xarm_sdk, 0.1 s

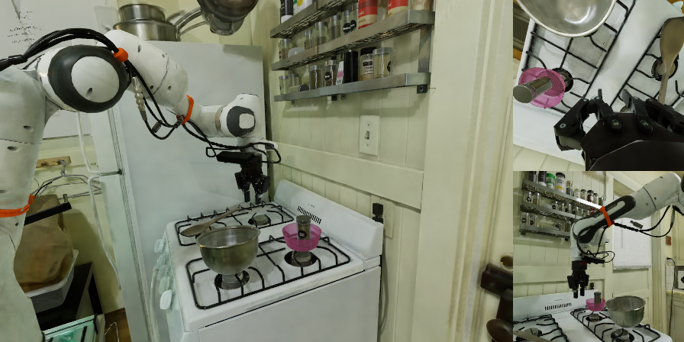R 595 269 171, -2 0 -100, -43 90 1, 44. Camera 273 -532 468, 38 90 -22, 91 -40 -6
arm.set_servo_cartesian([595.0, 269.1, 170.9, 179.5, -0.9, -154.3])
arm.set_gripper_position(431)

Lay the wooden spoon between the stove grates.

arm.set_servo_cartesian([566.0, 302.5, 161.7, 180.2, -0.3, -152.8])
